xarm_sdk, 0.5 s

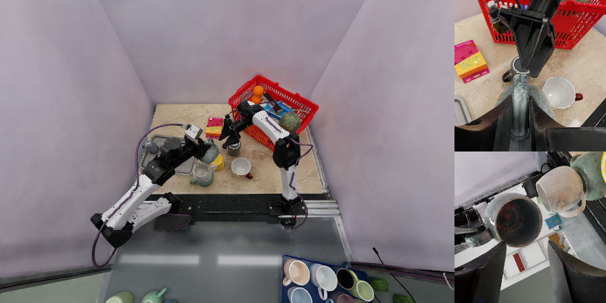R 288 37 250, -37 86 -34, -12 -41 -90, 52. L 230 107 318, 72 -64 -26, -63 -76 12, 17. Camera -164 18 969, 48 0 -88, -1 -100 0
right.set_servo_cartesian([288.2, 36.5, 250.4, -110.7, 15.1, 17.8])
right.set_gripper_position(510)
left.set_servo_cartesian([229.5, 107.1, 318.1, 155.6, -73.5, -16.2])
left.set_gripper_position(168)

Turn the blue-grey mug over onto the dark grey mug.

right.set_servo_cartesian([287.7, 37.4, 250.6, -110.6, 15.5, 18.2])
left.set_servo_cartesian([234.3, 102.0, 348.1, 144.1, -79.6, -5.4])
left.set_gripper_position(0)
